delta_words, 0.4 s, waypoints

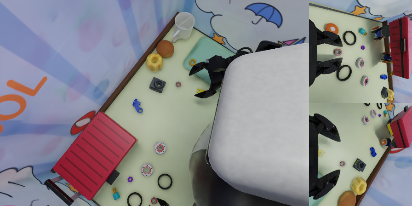R 165 772 241, -64 76 -13, -21 0 98, 92. L 0 833 -268, -48 66 58, 77 0 64, 38. Camera 871, 0 98 21, 100 0 0

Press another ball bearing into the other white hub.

L down 16 away 1 tipaway 0 close 1
